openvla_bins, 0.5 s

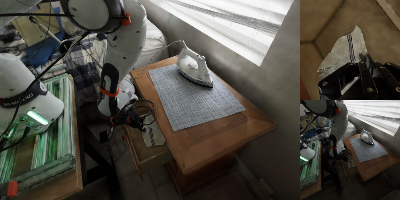R -40 168 826, 53 74 42, -77 22 60, 9. Camera 815, -12 -67 -74

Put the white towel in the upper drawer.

128 128 128 128 128 128 0
